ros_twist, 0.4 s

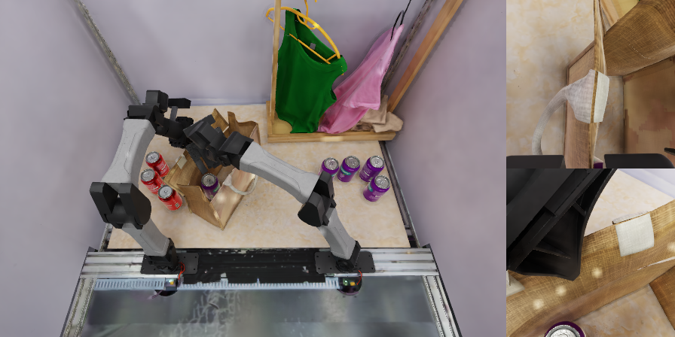R 298 142 217, 57 42 -71, 61 -79 1, 74. L 345 208 212, 31 -52 -80, -40 -83 39, 3. Camera -159 -17 942, 50 3 -86, 0 -100 -3

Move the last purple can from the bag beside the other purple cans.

right_twist: {linear: {x: -0.066, y: 0.021, z: -0.143}, angular: {x: -0.09, y: 0.09, z: -0.18}}
right_gripper: {position: 0.074}
left_twist: {linear: {x: 0.000, y: 0.000, z: 0.000}, angular: {x: 0.00, y: 0.00, z: 0.00}}
left_gripper: {position: 0.000}
